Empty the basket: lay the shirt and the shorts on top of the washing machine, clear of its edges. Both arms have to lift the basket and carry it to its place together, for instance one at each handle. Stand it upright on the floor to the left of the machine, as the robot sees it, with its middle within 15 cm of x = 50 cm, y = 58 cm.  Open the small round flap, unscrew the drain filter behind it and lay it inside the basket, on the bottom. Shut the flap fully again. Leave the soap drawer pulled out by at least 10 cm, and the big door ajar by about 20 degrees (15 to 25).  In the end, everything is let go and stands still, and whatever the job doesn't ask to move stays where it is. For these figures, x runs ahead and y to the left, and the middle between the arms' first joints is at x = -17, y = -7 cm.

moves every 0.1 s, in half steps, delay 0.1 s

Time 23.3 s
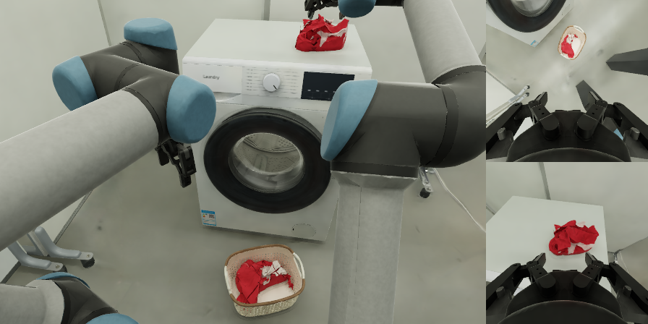C539 R561562495498574567600500502085 L461612371499600499564500423085

R539498454
R553498434496504499500
R567502411494504499500
R575506387494504499500
R581514363494506499500
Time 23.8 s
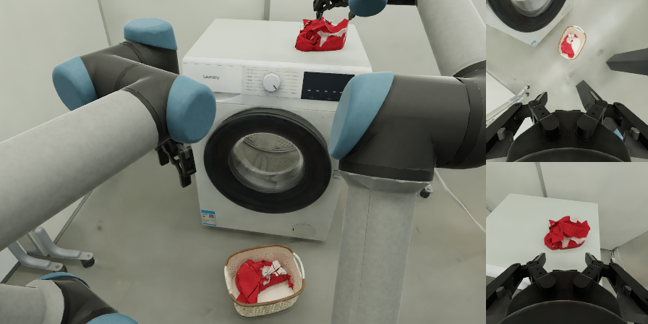C539 R567561488500575566600500501085 L461612371499600499564500423085

R583524341492506499500
R579536321492506499500
R574550304492506499500
R566564291492506499500
R556580283492506501500
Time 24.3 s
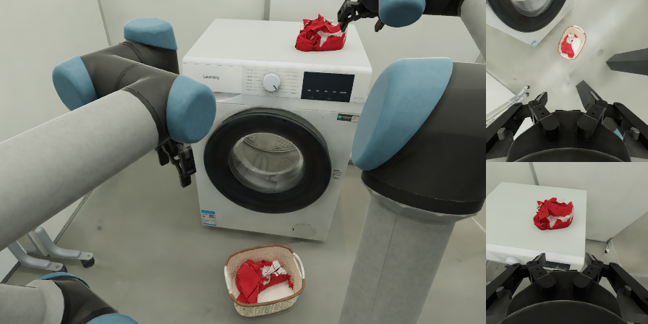C539 R579564464502578563600499498085 L461612371499600499564500423085

R545592278492506501500
R533604279492506501500
R520612285492506501500
R510616295494506501500
R502618311494506501500
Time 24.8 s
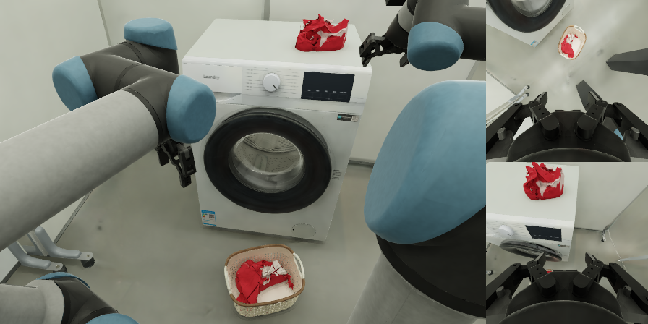C539 R586576431504580560600499495085 L461612371499600499564500423085

R496612332494506501500
R493602357496504501500
R492588386
R491568416
R494546446
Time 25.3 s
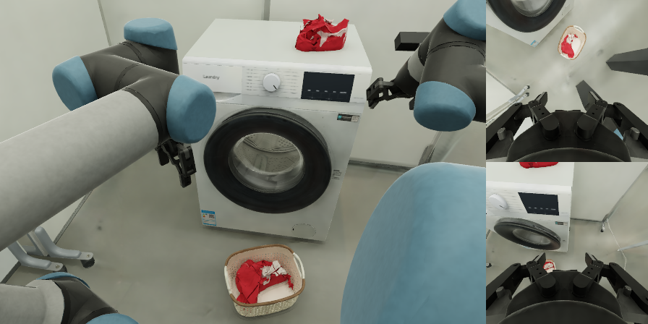C539 R586591407505581558600500492085 L461612371499600499564500423085

R497530470
R497518484
R499512492
R499508496
R500508498
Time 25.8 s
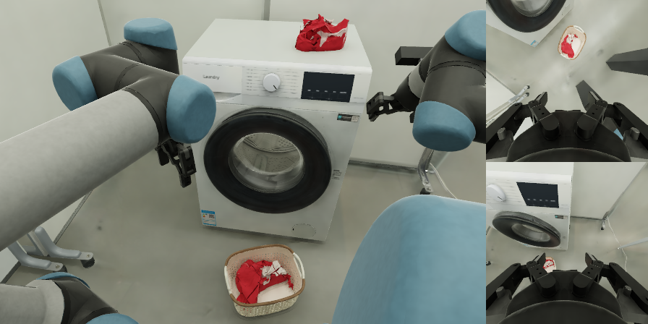C539 R585595402505582558600500492085 L461612371499600499564500423085

R500506500
R500504500
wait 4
L505506507
L519522527
L542550555498502502500
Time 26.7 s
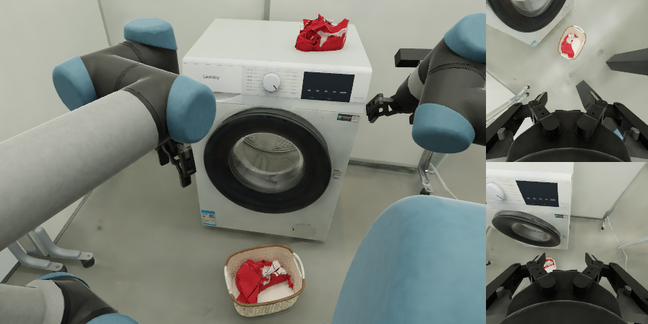C539 R585596401505582558600500492085 L461612371499600499564500423085

L567588588498504502500
L590630616496508503500
L608674635497510505500
L587648608496508503500
L591678610497508505500
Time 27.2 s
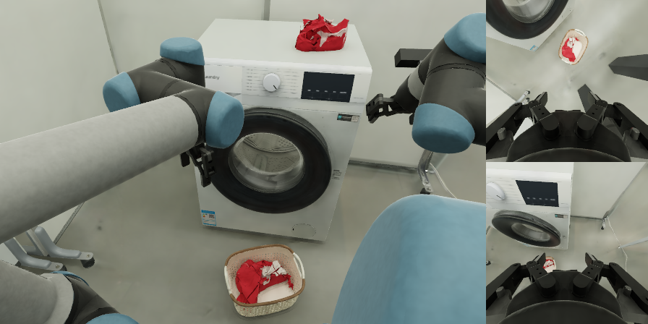C539 R585596401505582557600500492085 L470623383498600499562500422085

L590708606495508505500
L571672581497508505500
L573704578495508505500
L567726567495508505500
L564752560495510505500
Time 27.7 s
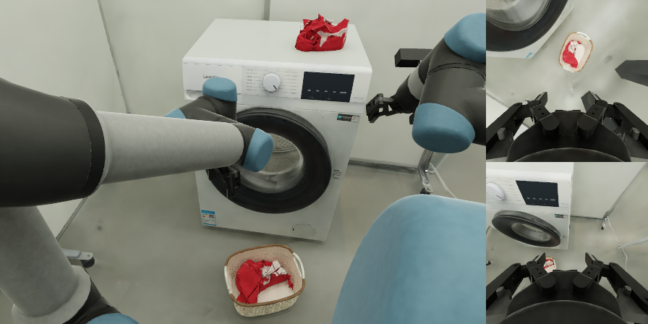C539 R585596402505582557600500492085 L484653400496600497559500419085

L546704540496508503500
L538702528496508503500
L527688515496508503500
L521672506496506503500
L514640501496506503500
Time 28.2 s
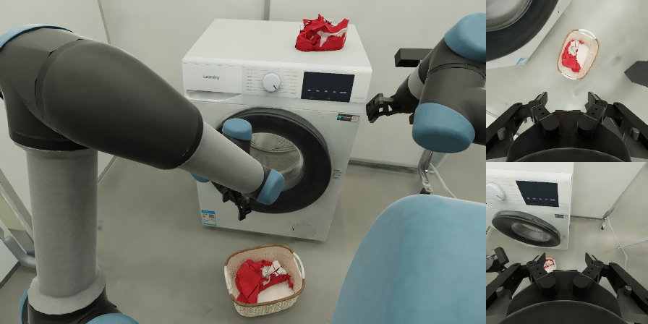C539 R585596402505582557600500492085 L492684407494600495556499417085

L508596499
L504558497
L502532498
L501518496
L500508498
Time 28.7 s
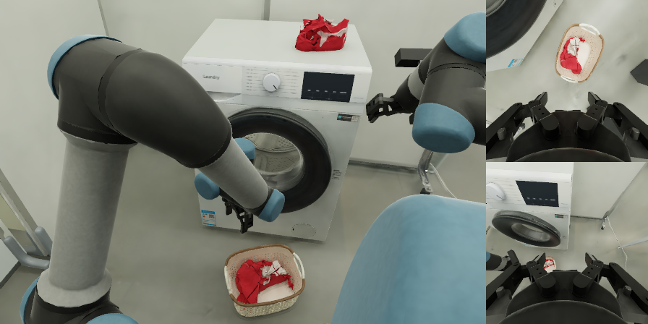C539 R585596402505582557600500492085 L493699407494600494554498416085

L500502498
hold
L500496500
L500496500
L500496500
L500496500
L500496500
L500496500
hold
